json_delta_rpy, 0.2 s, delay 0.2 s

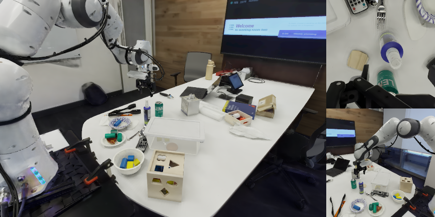R 680 226 229, 1 0 -100, -20 98 0, 88. Camera 24 -586 638, 64 63 -44, 71 -71 0

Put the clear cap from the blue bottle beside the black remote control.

{"arm": {"position": {"x": 0.5, "y": 0.8, "z": -16.0}}}
